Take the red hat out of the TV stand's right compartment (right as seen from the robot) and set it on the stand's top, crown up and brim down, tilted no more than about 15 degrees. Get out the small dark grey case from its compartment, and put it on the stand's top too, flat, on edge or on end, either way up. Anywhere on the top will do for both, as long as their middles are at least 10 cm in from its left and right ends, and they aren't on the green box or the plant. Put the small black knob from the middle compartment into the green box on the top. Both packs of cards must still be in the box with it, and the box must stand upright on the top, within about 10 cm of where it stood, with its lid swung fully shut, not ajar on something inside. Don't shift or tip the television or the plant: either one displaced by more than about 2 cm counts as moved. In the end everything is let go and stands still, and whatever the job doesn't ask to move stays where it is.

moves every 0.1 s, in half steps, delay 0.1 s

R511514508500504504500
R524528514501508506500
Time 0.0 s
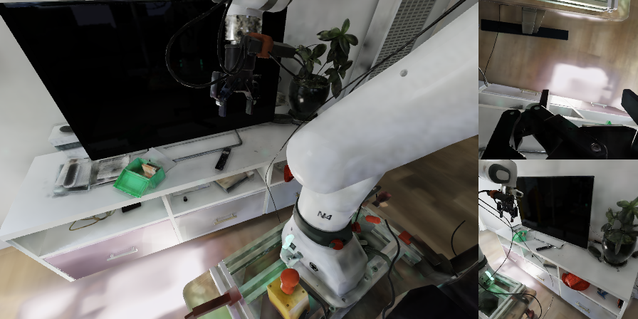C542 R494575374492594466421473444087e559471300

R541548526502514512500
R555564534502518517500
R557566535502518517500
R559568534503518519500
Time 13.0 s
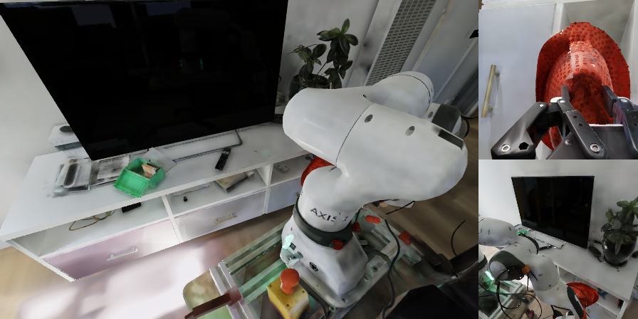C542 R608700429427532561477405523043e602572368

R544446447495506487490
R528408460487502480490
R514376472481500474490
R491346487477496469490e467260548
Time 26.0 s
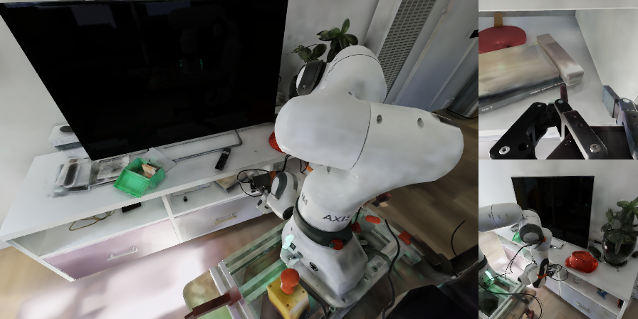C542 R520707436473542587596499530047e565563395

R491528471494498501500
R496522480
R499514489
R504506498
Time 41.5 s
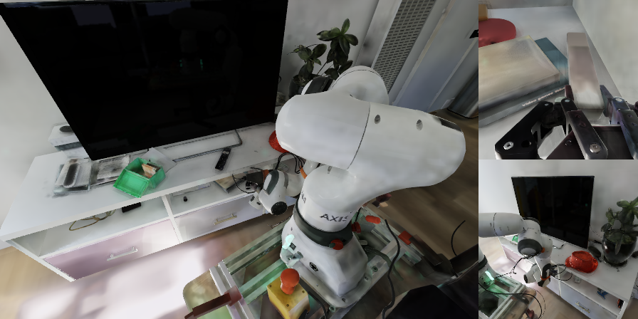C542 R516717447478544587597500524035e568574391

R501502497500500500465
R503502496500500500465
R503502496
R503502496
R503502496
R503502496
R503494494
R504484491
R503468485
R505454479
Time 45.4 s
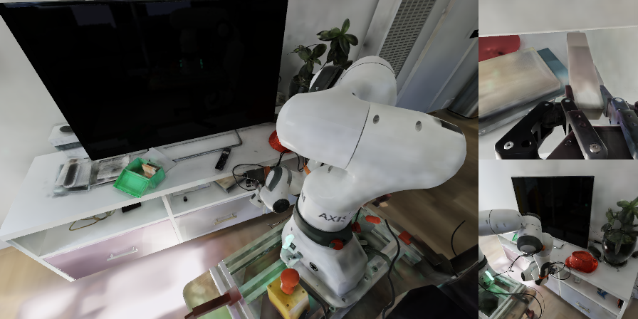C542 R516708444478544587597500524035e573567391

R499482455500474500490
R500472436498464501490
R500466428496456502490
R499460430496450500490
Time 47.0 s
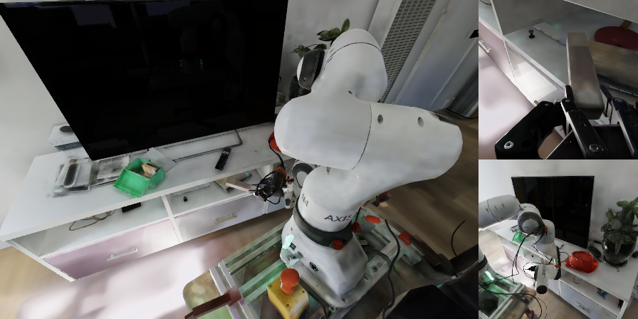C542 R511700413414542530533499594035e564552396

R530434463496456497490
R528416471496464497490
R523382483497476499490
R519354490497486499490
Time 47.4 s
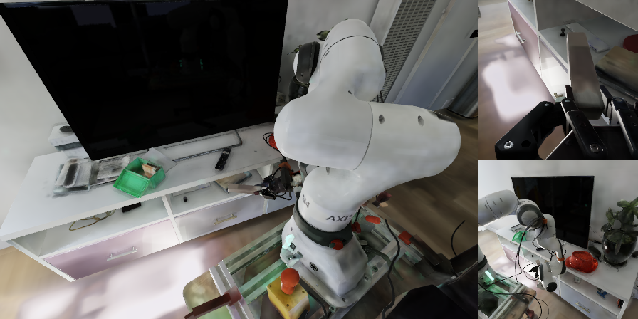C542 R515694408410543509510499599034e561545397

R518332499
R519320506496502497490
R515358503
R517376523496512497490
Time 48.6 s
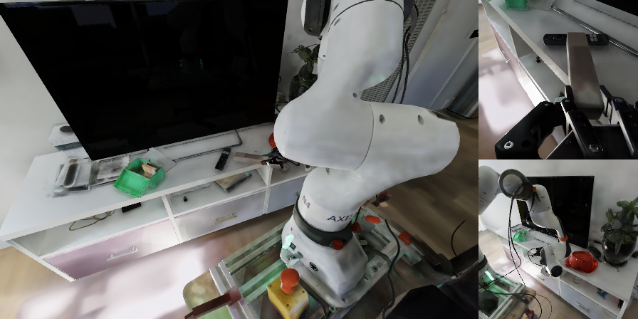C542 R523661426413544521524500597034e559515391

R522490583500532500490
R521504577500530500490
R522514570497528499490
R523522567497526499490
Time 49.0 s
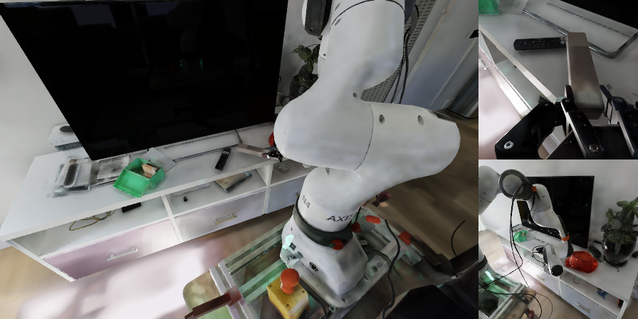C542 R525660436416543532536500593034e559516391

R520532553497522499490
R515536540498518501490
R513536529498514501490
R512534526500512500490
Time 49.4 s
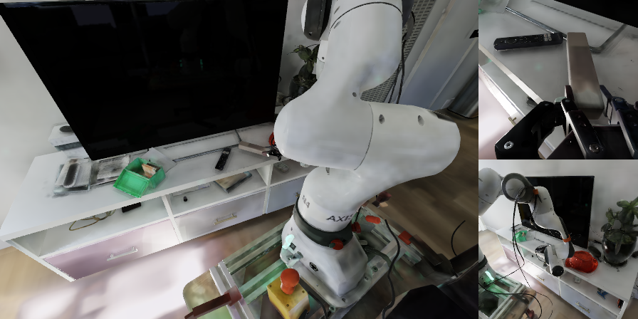C542 R526663442418544537541500591034e560519392

R512528523500512500490
R512524523500510500490
R511522521500510500490
R510522519502510499490
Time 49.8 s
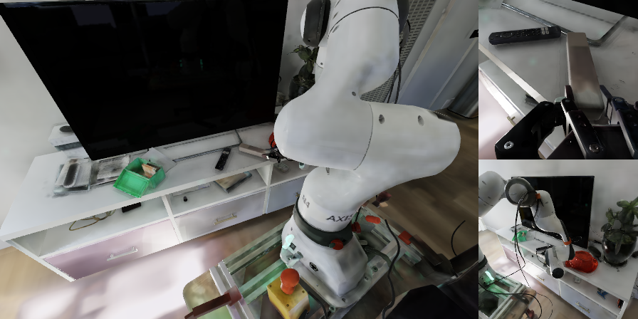C542 R526667442418544538542501591034e560523393

R510518519502510499490
R509514518502510499490
R509508518502510499490
R509504518502508499490
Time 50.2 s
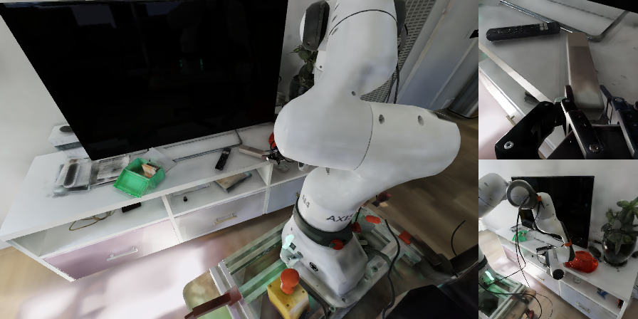C542 R526670443418544538543501590034e560525394

R509502518502508499490
R511502517502508499490
R510502515502508499490
R507502508502506499490
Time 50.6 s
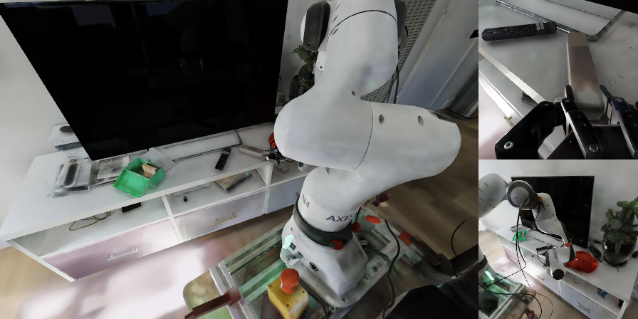C542 R527670444419544540544501590034e561525394

R504502503
hold
hold
hold
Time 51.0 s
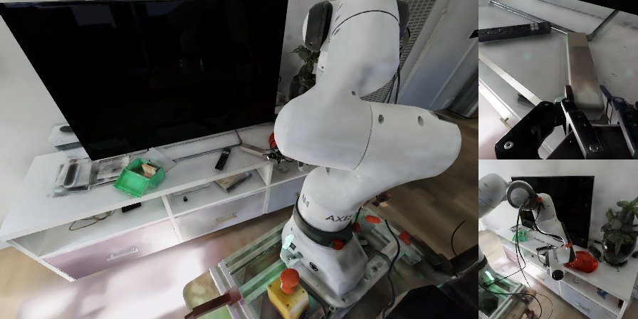C542 R528670445420543542547501589034e562525394

hold
hold
hold
R499500498499500498520
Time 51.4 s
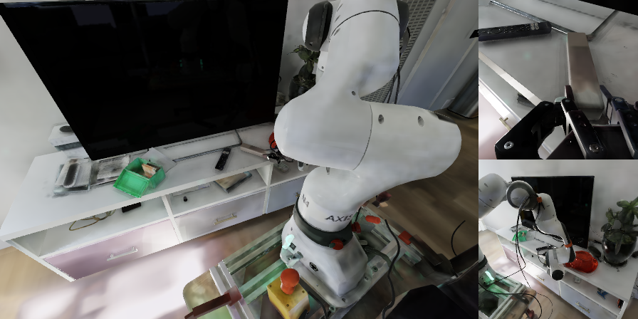C542 R528670445420543542546500589034e562525394

R499500498499500498520
R498500496499500498520
R498500496500500500515
R498498496500498500506
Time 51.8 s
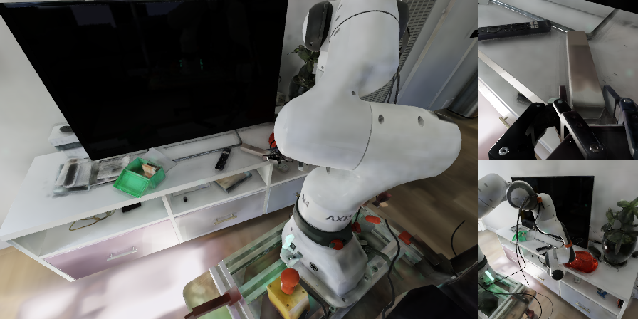C542 R528670445420544542547500588052e562525394

hold
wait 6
R518492491
R531486481
R546480459498500496500
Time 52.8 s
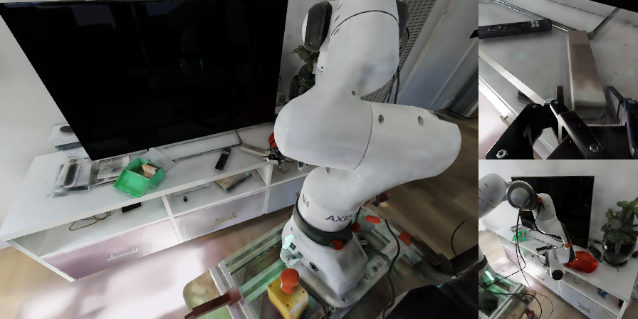C542 R529671445421544542546500589055e562525394

R555472438495498496500
R546468439
R530468425494500494500
R511472415494500489500
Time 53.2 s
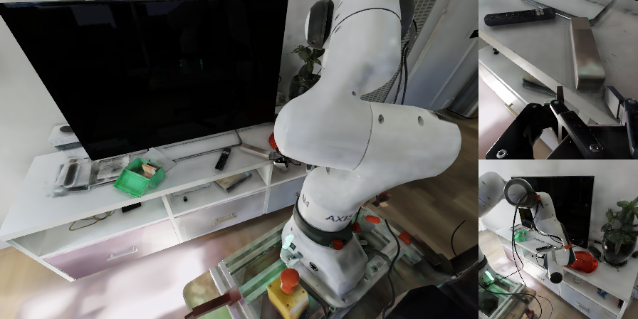C542 R536671438423549541546500589055e563522392

R499478426495500491500
R473490433494502489500
R452502444495504491500
R444508455495504491500
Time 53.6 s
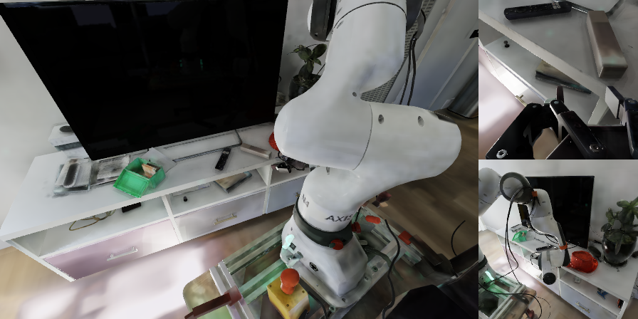C542 R536670427424552539547501588055e562518391

R426516460496504493500
R419520468496506493500
R415524473497508495500
R437520480497506495500
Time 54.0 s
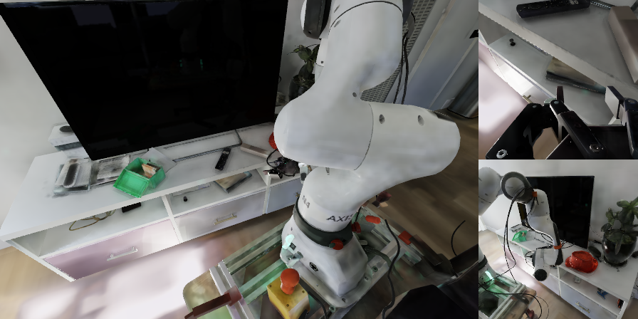C542 R526672421427555540548501587055e558517392

R437526480495506496489
R434532479496506497489
R424538477498508496491
R439534480498506496500
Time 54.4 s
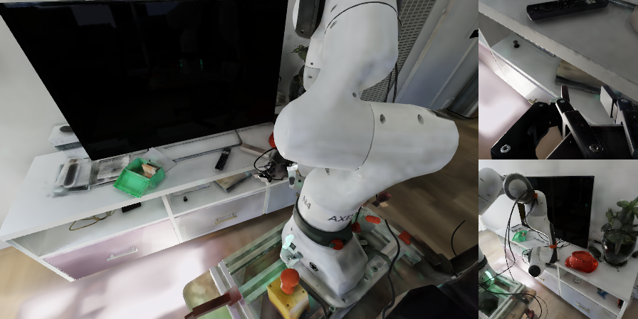C542 R516675417429557541551502586044e554518393

R434536479496506497500
R431536478496506497500
R422538478496508497500
R436532482498506496500
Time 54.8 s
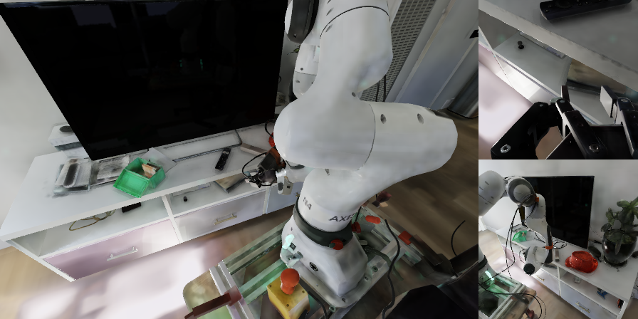C542 R506679414430558542553502585044e550522395

R432534480496506497500
R429536482496506497500
R420540482496508497500e457542512
R434536488498506496500e463536511
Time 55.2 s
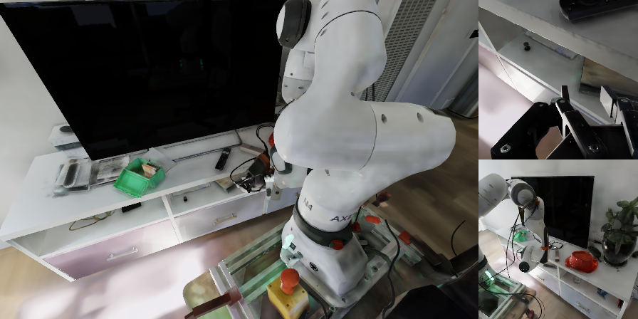C542 R496683409432560543555503583044e545526396

R429540491499506498500
R423544496498506501500
R415548498499508503500
R433540502499508503500
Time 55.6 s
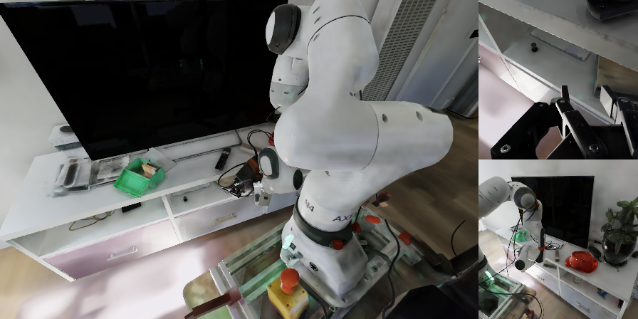C542 R485687406433561543557503582044e539530397

R429544504501510506500
R425548509504512507500
R414552513505512509500
R429544511504510507500
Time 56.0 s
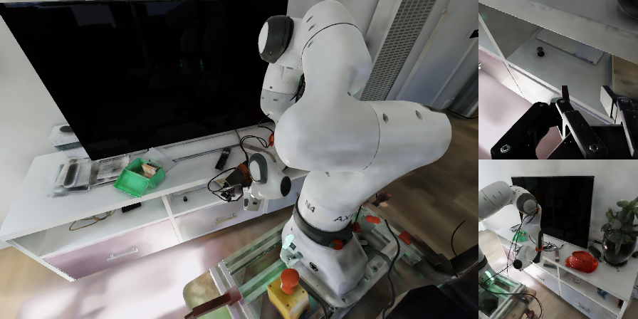C542 R476691405434560545559504581044e535537398

R424546511503510510500
R419548514503512510500
R411550516504514512500
R426544515503512510500e500580500
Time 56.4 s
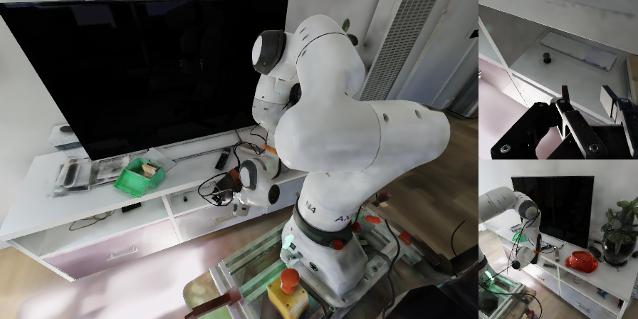C542 R465697404433557548561506579044e531545399

R423546512503512510500e501588497
R423550517504514512500
R416552520504518512500
R434544520505516509500
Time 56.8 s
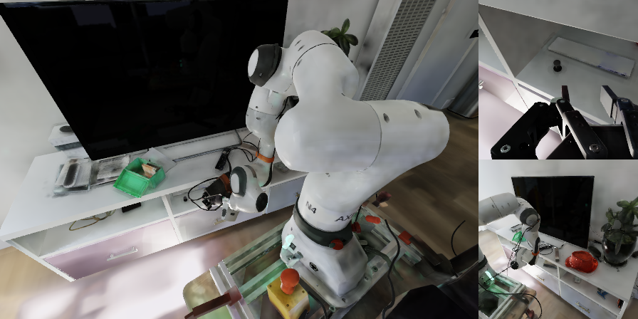C542 R454702404432553550563508577044e529554398

R434544517505516509500
R438542515505514509500
R439538517502512508500
R443534517502512508500e491564482
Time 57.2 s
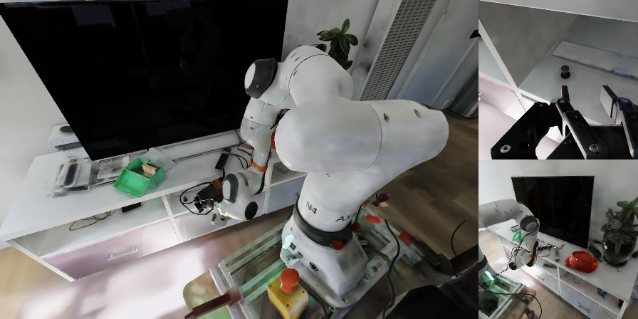C542 R445706404432550554566509574044e527563397

R450530518503510505500e493558483
R467524518503510505500
R475522518502510504500
R480520518502510504500
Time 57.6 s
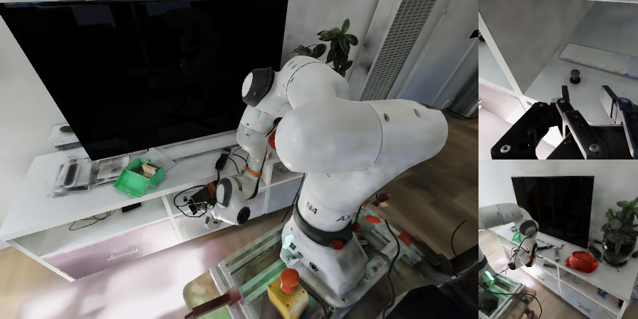C542 R439709404432548556567510573044e525569395

R477516517502510504500
R475514516502510504500
R474514514502508504500
R474514514502508504500
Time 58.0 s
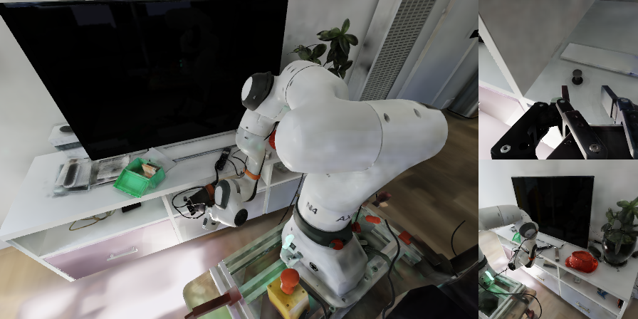C542 R437711404433547557568510572044e524572394

R481512515502508504500
R485510515501508502500
R490508515499508503500
R492506515499508503500
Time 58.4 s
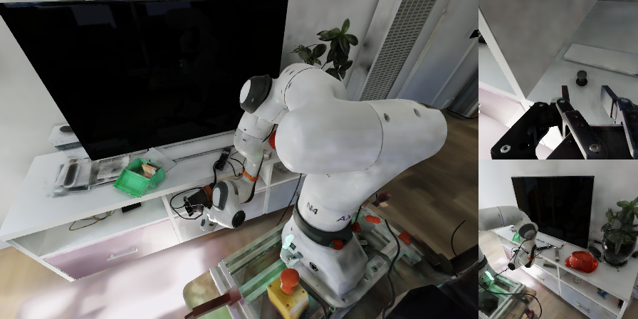C542 R435712404432546558569510572044e523574393

R494506514501508502500
R494506514501506502500
R495504512501506502500
R497504506
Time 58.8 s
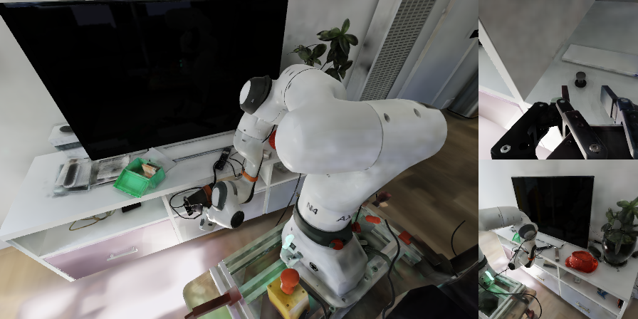C542 R434712405433546559570511571044e523575393

R497502504
hold
hold
hold
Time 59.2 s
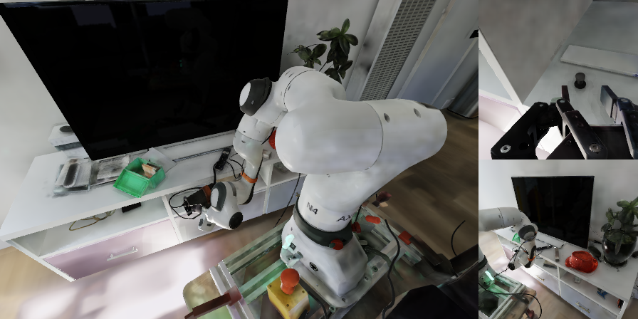C542 R434713406434545560571511570044e523576392

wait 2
R497502506501500502494
R491504512503500505494
R480510522506500511495
R468516529509500516500
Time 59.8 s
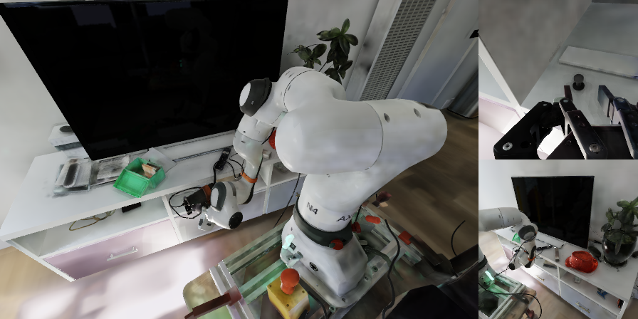C542 R434713408434545561571510569038e523577392

R458522532509498518500
R454526532508498519500e456546465
R454526529506496515500e447536465
R457524525502496512500
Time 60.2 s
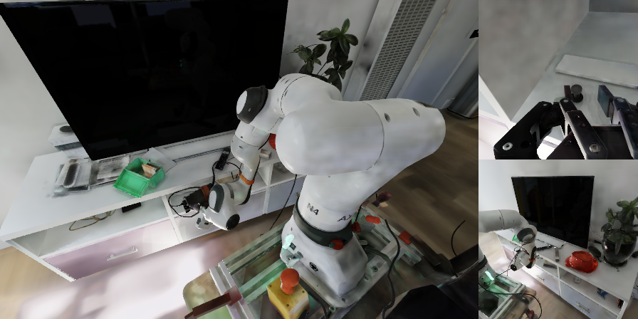C542 R430715413433538564572510569037e520581389

R465520519500494509500
R474516519499496507500
R486512512
R497512506
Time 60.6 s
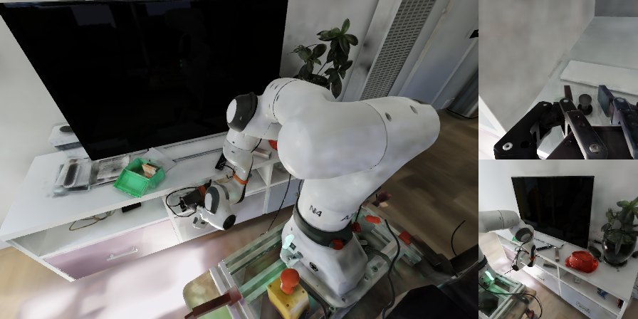C542 R424717416431534564570511570037e513583386

R502510504
R505508502
R505508502
R504508500
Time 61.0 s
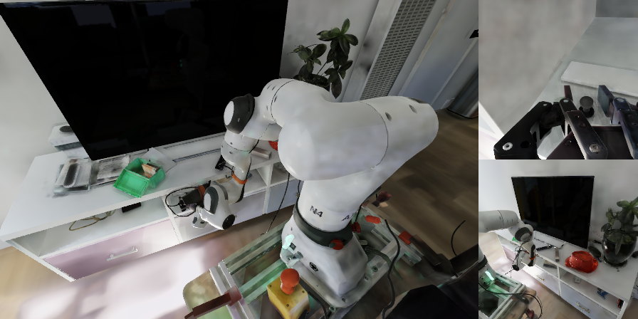C542 R423717416431534564570512570037e512584385

R503506501496500502462
R499504498498500501462
R499502498498500501465
R499502498500500500474
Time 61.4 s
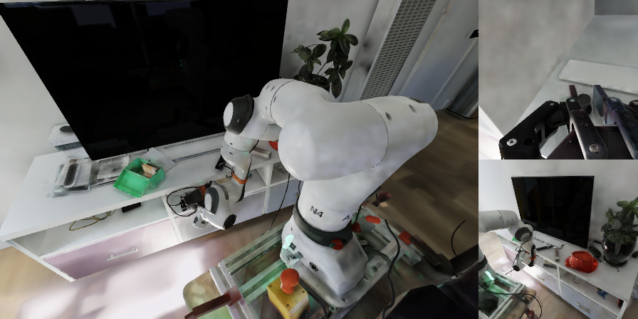C542 R424718417430534563570513570021e511584385

R500502500499500498483
R502502499499500498483
R502502499499500498483
hold
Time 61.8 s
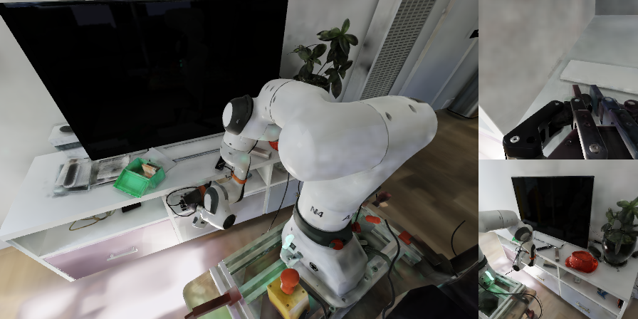C542 R424718416430534563570513570017e511584385

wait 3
R505498497
R508494493
R516486483499498498490
R524478473498496496490
R530474463498494496490e527466529
R532468462500492496490e530462531
R529464466500492496490
R525462471503492496490
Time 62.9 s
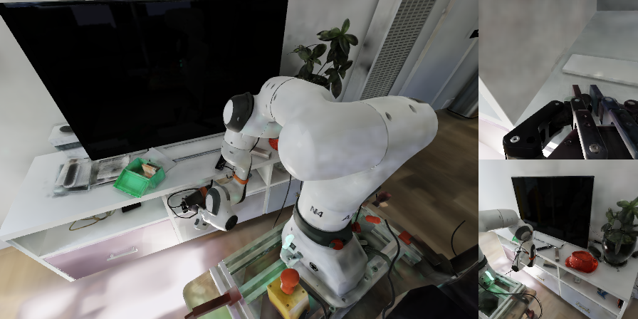C542 R426718413430536562570514571017e511582386

R518460479504492498490
R510458481504492500490
R508458482504492500490
R507458480504492500490
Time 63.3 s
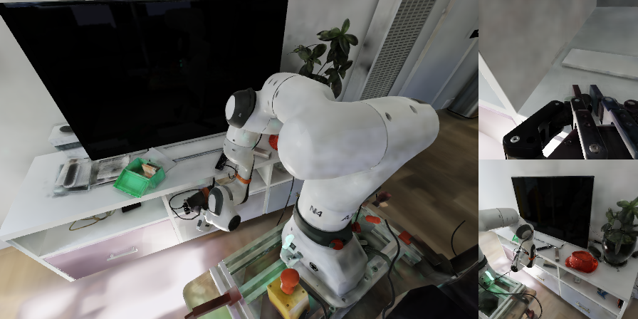C542 R429717410430539561569513571017e513579388

R510458481504492500490
R508460485504492500490
R506462490505492502490
R501462493505494502490
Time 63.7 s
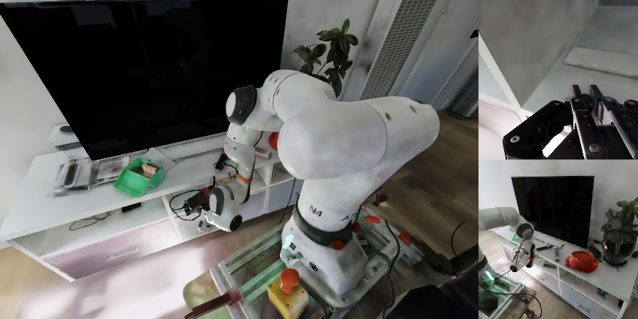C542 R431716408430540559568512572017e513578388

R500464496506494503490
R499466494506494503490
R500468496506494503490
R500468496505494502490
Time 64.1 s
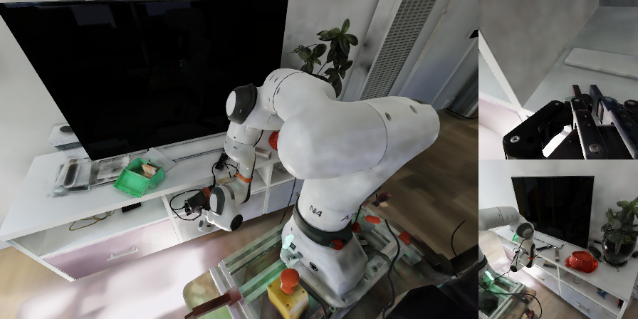C542 R431715408430539559568512572017e514577389

R501472497
R499478498
R496486497
R495494498
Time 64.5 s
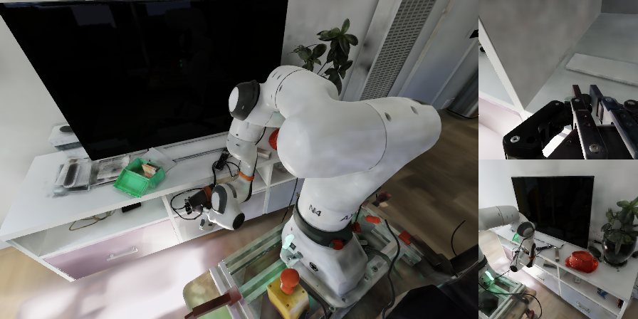C542 R431712407428538558566511574017e515575390

R495500498
R496504500
R498506501
R498506501
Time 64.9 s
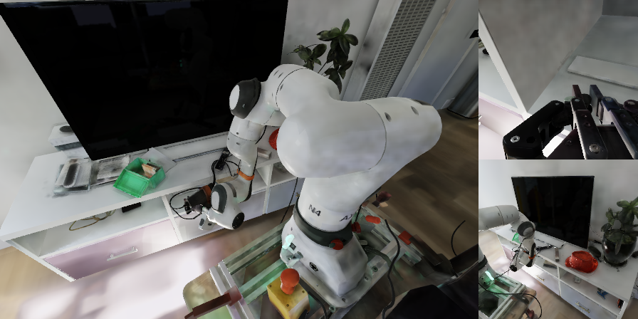C542 R431711407428538558566511574017e516574391

R500506500
R500506500
R500506500
R498506501
R498506501
R498506501
R498506501
R498506501
R498506501
R498504501
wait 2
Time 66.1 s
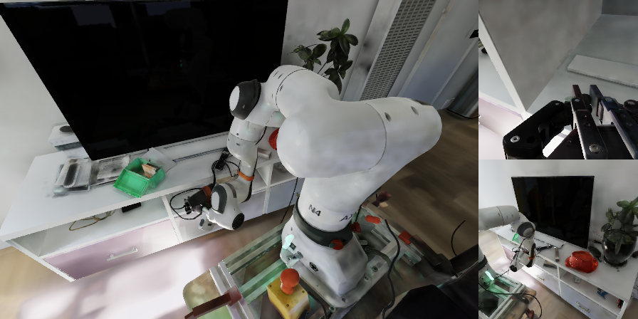C542 R431712407428538558566511574016e516575391

hold
hold
hold
hold
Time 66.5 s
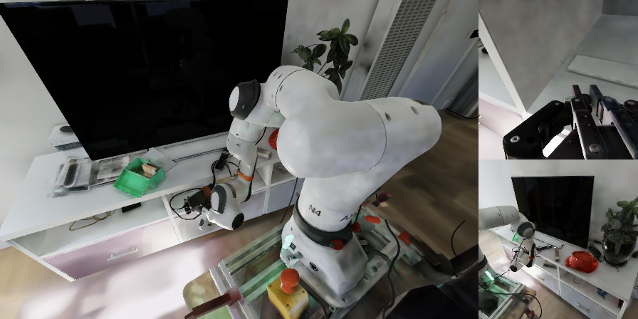C542 R430712407428538558566511574016e515575391

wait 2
R504488491498496496490
R507478480496492493490
R514454458493482483490
R521430441491472475490
R527402428488464470490
R535384422488462465490e518328533
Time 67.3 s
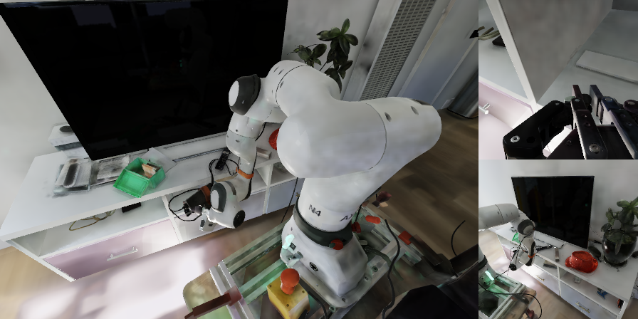C542 R431709401426543552561509579016e515569392

R536366428490462465490e520314525
R537354434491464466490
R533342452493466470490
R528332467496468472490
